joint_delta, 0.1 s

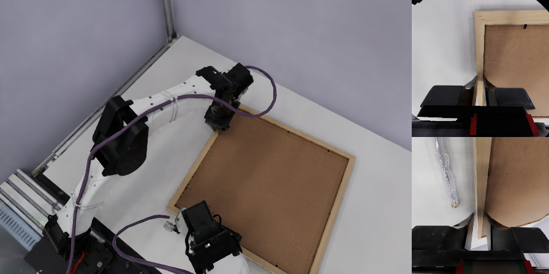R joints 60 110 72 -40 12 -36, 223 -21 21, 25 6 -97, 96 8 26, 28. L joints -14 140 123 -58 -5 -18, 492 187 27, 27 2 -96, 8 -100 0, 15. Camera 137 -6 756, 37 26 -89, 57 -82 0

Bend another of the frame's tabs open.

R486502522473480489501 L500520484486504503485
